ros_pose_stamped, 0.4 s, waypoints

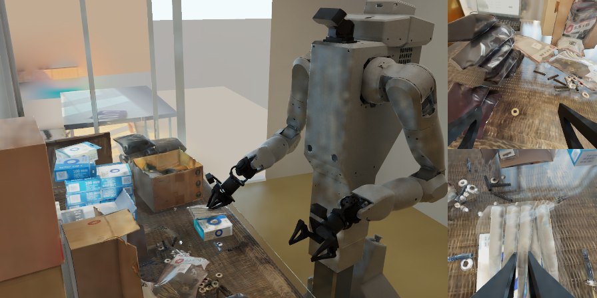R 449 -265 103, 68 -22 -70, -30 -95 1, 14. L 444 234 185, 93 -3 -36, -2 -100 3, 89. Base. Head -24 52. Camera 1202 946 867, -53 -78 -34, -83 56 0
right_pose: {position: {x: 0.4491, y: -0.2652, z: 0.1029}, orientation: {x: 0.912, y: -0.138, z: 0.382, w: 0.062}}
right_gripper: {position: 0.0135}
left_pose: {position: {x: 0.4440, y: 0.2343, z: 0.1854}, orientation: {x: 0.825, y: 0.001, z: 0.566, w: 0.017}}
left_gripper: {position: 0.0894}
base: {forward: 0.0000, left: 0.0000, turn_left: 0.000}
head: {pan: -0.424, tilt: 0.916}

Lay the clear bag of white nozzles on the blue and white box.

right_pose: {position: {x: 0.4403, y: -0.2564, z: 0.0717}, orientation: {x: 0.917, y: -0.144, z: 0.367, w: 0.057}}
right_gripper: {position: 0.0395}
left_pose: {position: {x: 0.4441, y: 0.2343, z: 0.1856}, orientation: {x: 0.825, y: 0.001, z: 0.566, w: 0.017}}
